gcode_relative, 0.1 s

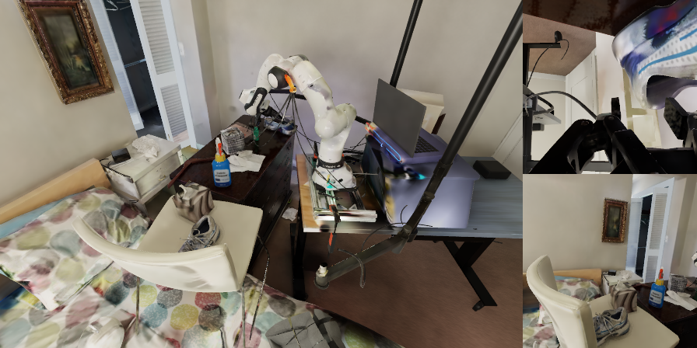R 214 -557 114, -81 -13 -58, 12 -99 5, 43. Camera 285 1052 902, 4 -79 -62, -100 -5 0

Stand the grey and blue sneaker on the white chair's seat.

G91 G1 X-4.5 Y-1.1 Z-5.3 A-0.6 B0.0 C0.1 S43.0
